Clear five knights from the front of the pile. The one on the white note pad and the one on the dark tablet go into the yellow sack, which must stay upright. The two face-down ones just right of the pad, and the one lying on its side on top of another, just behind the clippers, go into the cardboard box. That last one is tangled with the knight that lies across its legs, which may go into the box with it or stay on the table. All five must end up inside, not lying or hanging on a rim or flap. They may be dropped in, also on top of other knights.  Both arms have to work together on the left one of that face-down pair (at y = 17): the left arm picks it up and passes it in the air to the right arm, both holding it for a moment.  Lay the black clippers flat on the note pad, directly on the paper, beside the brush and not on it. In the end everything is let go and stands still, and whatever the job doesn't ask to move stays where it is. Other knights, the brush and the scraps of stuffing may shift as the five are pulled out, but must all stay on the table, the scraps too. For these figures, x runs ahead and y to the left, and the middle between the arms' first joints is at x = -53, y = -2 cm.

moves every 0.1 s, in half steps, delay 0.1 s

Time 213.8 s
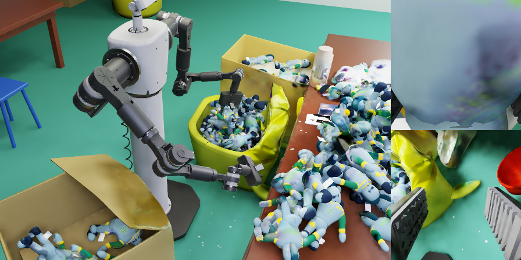C534 R577820627549559564536553423046e471743546 L547838792476597500411479459064e480782798

L493514505501498497490e485506482
L496512499
L492512503
L495510504
L495508504502498499490
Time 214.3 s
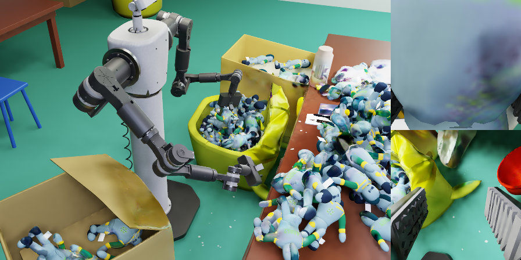C534 R577820627549559564536553423046e471743546 L546841794478598501412480458064e478782796

L496508501e490504484
L494508502e491504482
L496508501
L496508501499500498490
L494508502
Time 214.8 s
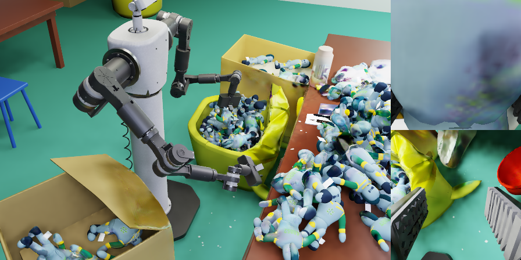C534 R577820627549559564536553423046e471743546 L546843794480598501411482457064e476783794

L492506503
L494506502e496502484
L495506504e496504482
L496508499500498500490
L496508501
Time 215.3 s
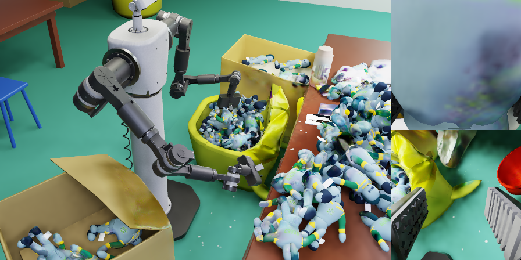C534 R577820627549559564536553423046e471743546 L546844794481598501411483457063e475783792

L494506502
L492506503
L492508503
L493508505500498500490e494502483
L495508504e495504481
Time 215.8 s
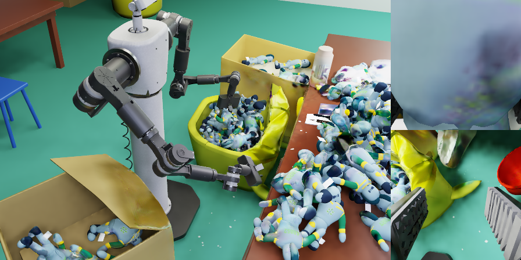C534 R577820627549559564536553423046e471743546 L546845795482598501411484457063e475783792

L494506500
L494504500
L496502499
L496502501
L494504502
L494504502
L496502501
L496502499
L505492490
L513482478
L511488483500500500518
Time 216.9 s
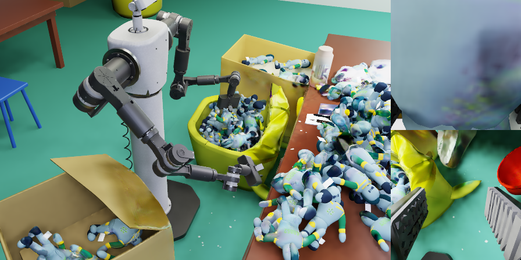C534 R577820627549559564536553423046e471743546 L547843794481598502412483456062e475784789

L505496492500500500518
L501498497500500500512
L502500499
hold
hold
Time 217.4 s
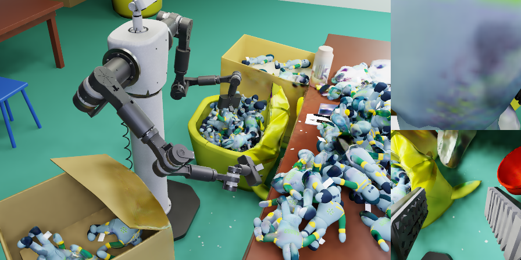C534 R577820627549559564536553423046e471743546 L547843792481598501412483456080e477784788

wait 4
L504468501501500502500
L511438500499502504500
L521426499499504504500
L521426499499502504500
L524428489499510503480
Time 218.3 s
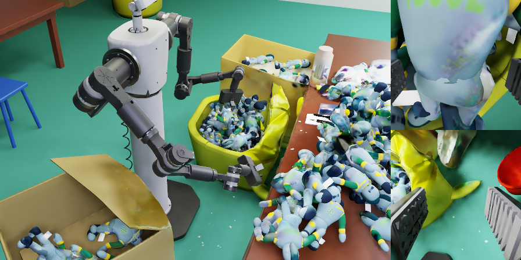C534 R577820627549559564536553423046e471743546 L548830792475597501412478458080e484783788

L529428481497518503480
L526454478496520501493
L521480475497520497500e522498484
L513490476497520499500e512500481
L511492472496518499500
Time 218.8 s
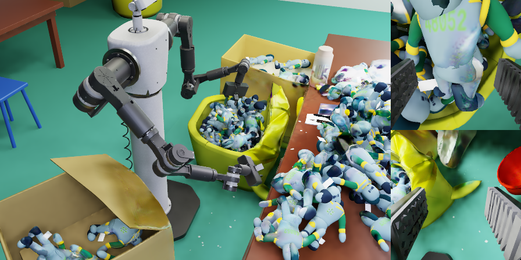C534 R577820627549559564536553423046e471743546 L554819787475597503406476474061e493782787

L512496474496518499500
L512500474496520499500
L512500474496522499500
L510500479497518499500
L510502479497516499500e505500483
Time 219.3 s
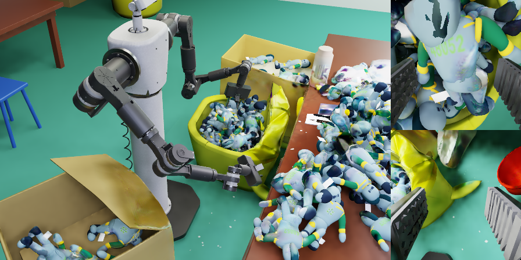C534 R577820627549559564536553423046e471743546 L556819780476597504403476491061e496781786

L510502475496520499500e506502481
L508502469496520499500
L509502478497516499500
L510502479496518499500
L510502475495520498500
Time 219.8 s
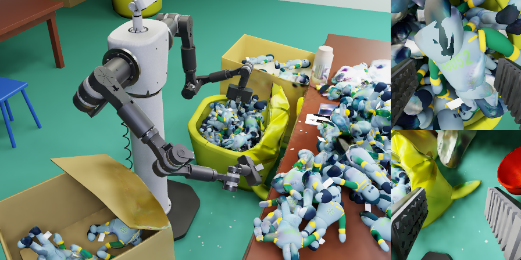C534 R577820627549559564536553423046e471743546 L559819774477597504403477509061e497781784

L510502475497520497500e506500487
L508502480497516499500e505500485
L508502474496516499500
L509502473496520499500
L510502475496520499500
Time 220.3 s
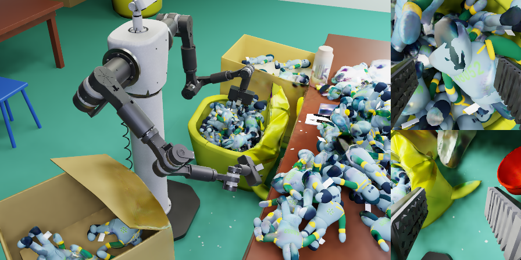C534 R577820627549559564536553423046e471743546 L562820767479598505406479527061e499781782

L510502479497518499500
L508502482497516499500
L508502482497514499500e506500487
L507502485498512501500e505500485
L506502481498512501500
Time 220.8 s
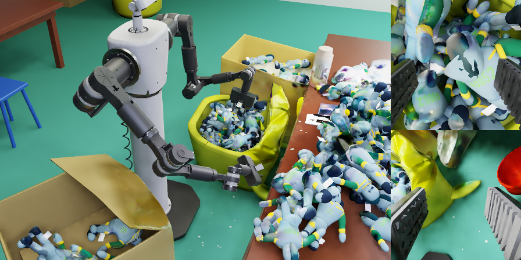C534 R577820627549559564536553423046e471743546 L564820763481598505411480540061e501780782

L507500485497512499500
L504500488497510499500
L504500492500506500500
L504502492500506500500
L504500492497508499500
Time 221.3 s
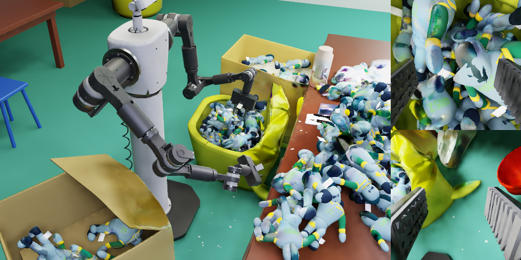C534 R577820627549559564536553423046e471743546 L565821759481598505414481548061e503780780

L504500492497508499500e499500485
L504502492500506500500e500500483
L502502489498504501500
L502500493498506501500
L502500495
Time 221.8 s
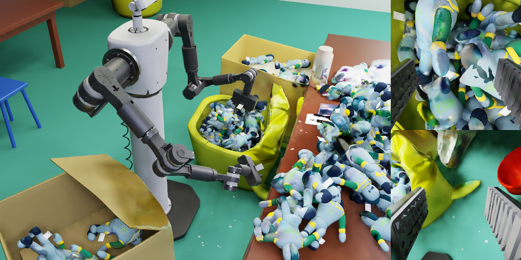C534 R577820627549559564536553423046e471743546 L566821758482598505417482553061e503780779

L502500495500504500500
L502500495
L502500495499504498500
L502500495e495502487
L501502496498504501500e496502484
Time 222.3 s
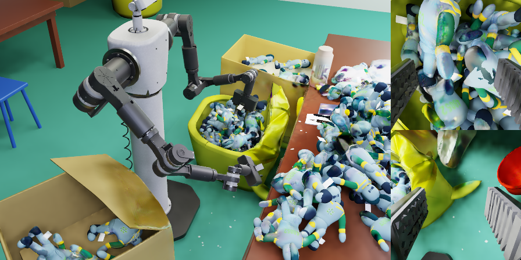C534 R577820627549559564536553423046e471743546 L567821757483598505419483555061e504780778

L500500494
L501500496500504500500
L502500495
L502500495500504500500
L502500495498504501500
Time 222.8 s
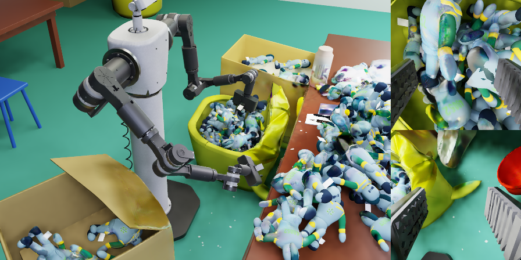C534 R577820627549559564536553423046e471743546 L567821755483598505420483558061e503780777

hold
Le496502489
Le496502489
hold
hold
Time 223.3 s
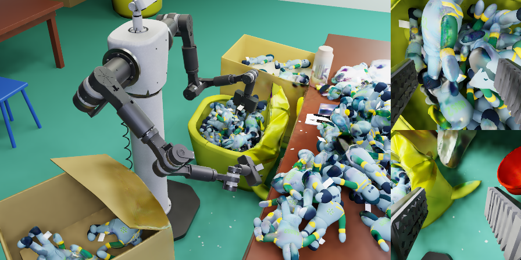C534 R577820627549559564536553423046e471743546 L567821755482598504421483559061e503780776

hold
hold
L495508493506502494487
L490514484512504487487
L482518481513504489495
L485516482512502491500
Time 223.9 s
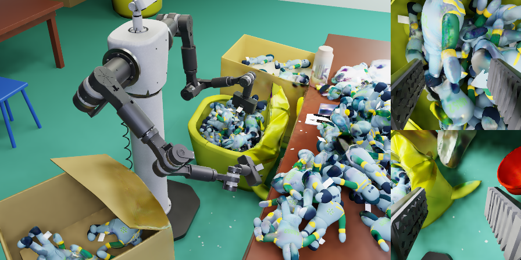C534 R577820627549559564536553423046e471743546 L566823753489599512421484559049e500781775

L486514484511502490500
L484516480513502489500
L482518481513502489500
L487516481511504490500
L486518484511504490500
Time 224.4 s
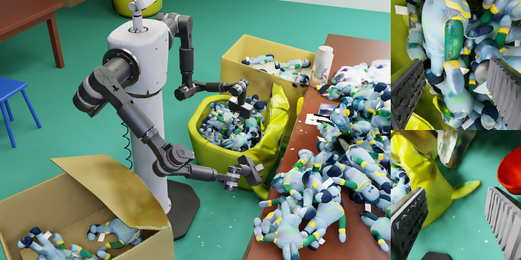C534 R577820627549559564536553423046e471743546 L564827748500597523420486559049e494783774

L488518483513502489500e473506484
L485520482513502489500e473506484
L485518482511502490500
L487522488512502491500
L491526493510502492500
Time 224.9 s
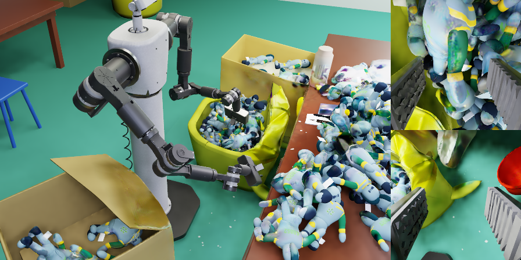C534 R577820627549559564536553423046e471743546 L561831744511593534420488559049e488785772

L492528495510502492500
L492526495509502495500
L494526500507502495500
L499528504
L498530507504500499500
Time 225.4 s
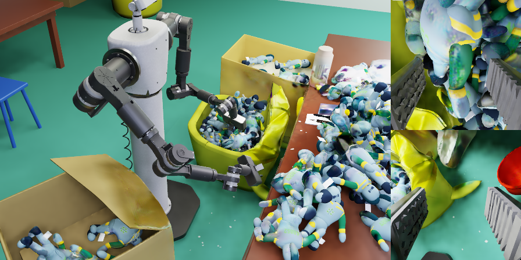C534 R577820627549559564536553423046e471743546 L560838743517590539420489559049e486785773

L500518506
L501516508
L503520509
L504520511
L503518509
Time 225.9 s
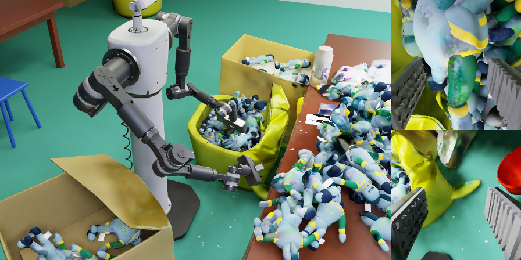C534 R577820627549559564536553423046e471743546 L561843745518590541420489559049e485785774

L503516508
L503514508
L503512508
L503512508
L500512506e505500513
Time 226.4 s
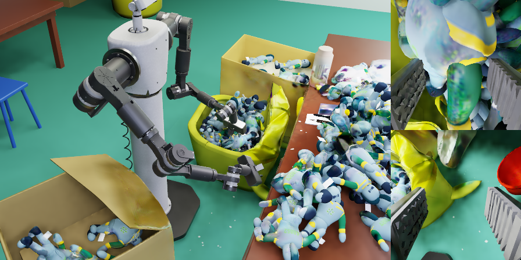C534 R577820627549559564536553423046e471743546 L562847747518590541420489559049e485785775

L502510506
L504506505
L502506506
L501506504
L501506504
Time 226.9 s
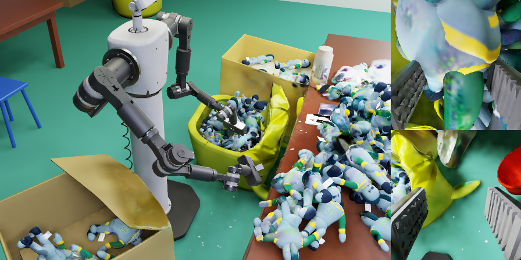C534 R577820627549559564536553423046e471743546 L562849748517590541420489559049e486785777

L501506504
L499506504
L501506504
L501504504
L499504504
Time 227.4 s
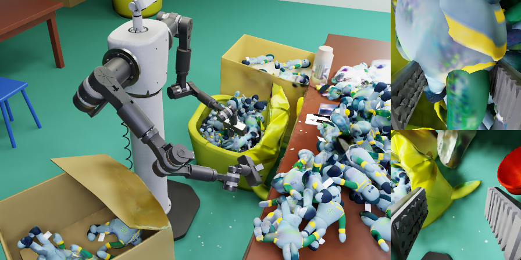C534 R577820627549559564536553423046e471743546 L562850748518590540420489559049e486785777

L499504504
L501506504
L501506504
L499504504
L501504504
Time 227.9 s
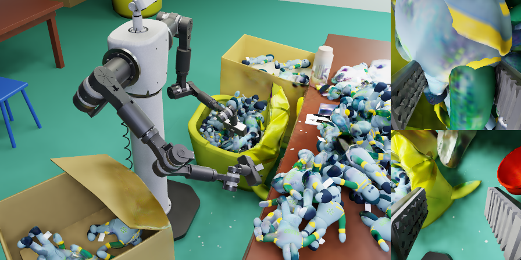C534 R577820627549559564536553423046e471743546 L563852748518590540420490559049e486785778

L501504504
L501504504
L499504504
hold
hold
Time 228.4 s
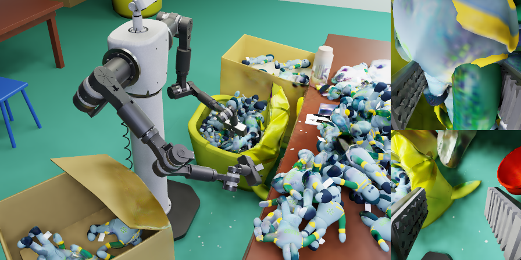C534 R577820627549559564536553423046e471743546 L563853749518590540420490559049e486785778

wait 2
L500490506
L500480513
L500486511502500499460
L499496504500500500460
L500500500500502500466
L501500502500500500476
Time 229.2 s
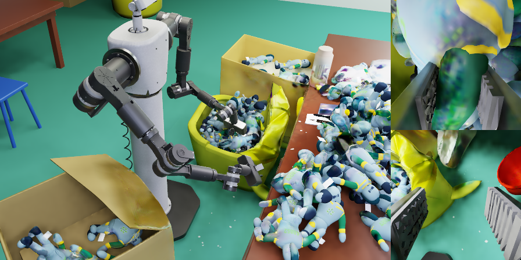C534 R577820627549559564536553423046e471743546 L563850750518590540420490559024e486785779

L499500503500500500476
L500500500500500500476
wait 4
L500498500
L503496501
L503496501
L502496499500502500490
L502496499
